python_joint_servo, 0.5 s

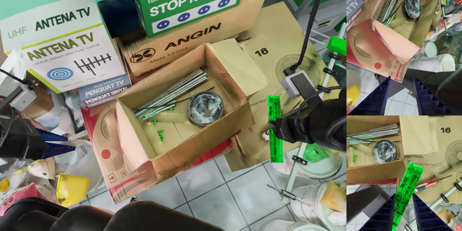R joints -84 -78 39 -107 -102 92 -80, 403 -193 235, 29 29 -91, 70 -71 0, 34. L joints 59 69 92 -136 141 82 83, 178 266 238, 30 -56 -77, -28 -82 49, 45. Camera 180 -1 764, 27 10 -96, 33 -94 0
right.servo_j([-1.463, -1.364, 0.674, -1.859, -1.787, 1.608, -1.402])
right.gripper.move(0.034)
left.servo_j([1.037, 1.212, 1.609, -2.372, 2.464, 1.425, 1.446])
left.gripper.move(0.045)

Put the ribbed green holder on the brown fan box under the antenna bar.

right.servo_j([-1.471, -1.357, 0.818, -1.573, -1.499, 1.692, -1.530])
right.gripper.move(0.023)
